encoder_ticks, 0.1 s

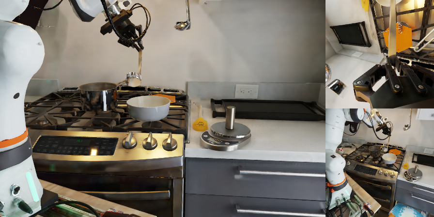R joints 7 29 11 -84 -45 123 26, 766 114 306, 41 -42 -81, -11 86 -50, 18. Camera -318 -554 414, 85 43 -30, 45 -89 -1
2133,2373,2178,1091,1530,3452,2341,18

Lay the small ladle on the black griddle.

2080,2346,2190,1021,1536,3542,2216,0
